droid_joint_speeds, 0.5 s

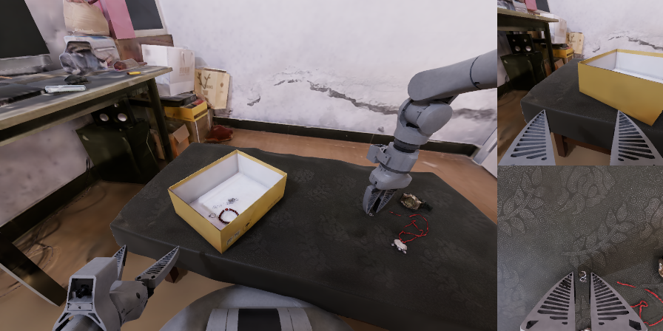R joints 73 -39 -157 -71 129 -62 4, 510 -394 27, 0 0 -100, 13 -99 0, 26. L joints 127 -17 -7 -162 6 17 -19, 323 265 74, 91 1 -41, 0 -100 -2, 119. Base. Camera 42 24 538, 81 0 -58, 0 -100 0

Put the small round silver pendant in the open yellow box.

[-0.03, 0.00, 0.00, 0.01, 0.00, 0.02, 0.00, 0.78, 0.00, 0.00, 0.00, 0.00, 0.00, 0.00, 0.00, 0.01, 0.000, 0.000, 0.000]
